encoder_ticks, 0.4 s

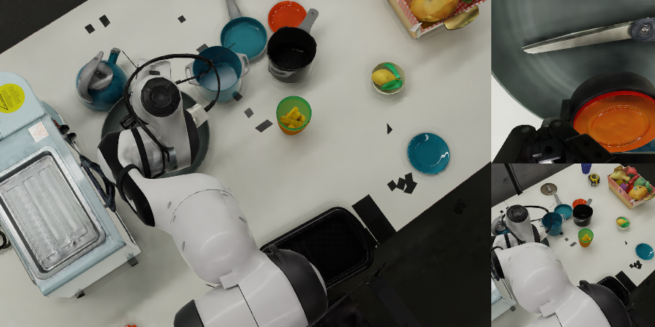R joints -11 52 1 -81 12 154 -26, 800 -131 48, 37 5 -93, -12 99 0, 73. Camera 315 -61 1281, 19 -14 -97, -60 -80 0
1922,2634,2060,1122,2183,3803,1750,73

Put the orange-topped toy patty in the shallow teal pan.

1973,2612,1906,1161,2171,3768,2008,33
